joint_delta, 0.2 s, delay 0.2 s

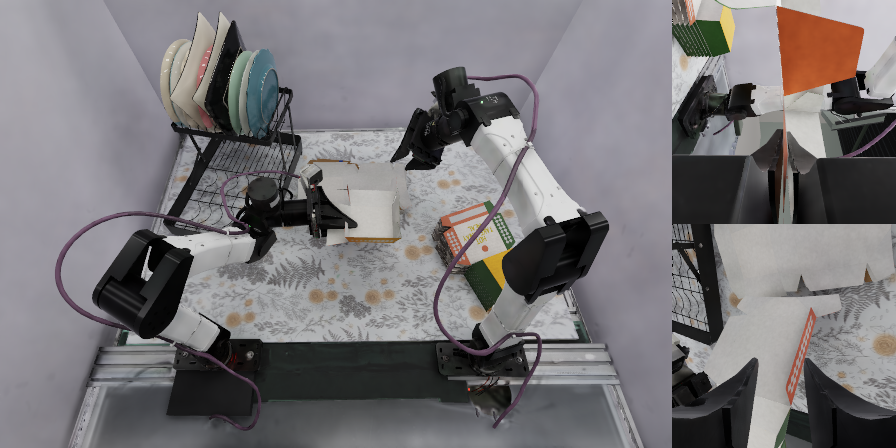R joints 17 102 106 -60 -14 38, 387 -120 260, 46 38 -80, -16 -85 -50, 35. L joints -29 87 37 49 56 -90, 231 -5 239, 11 -99 -1, 2 -1 100, 2. Camera -140 6 849, 52 3 -86, 2 -100 -2

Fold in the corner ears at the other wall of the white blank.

R560616642340634448501 L493502479524491499498
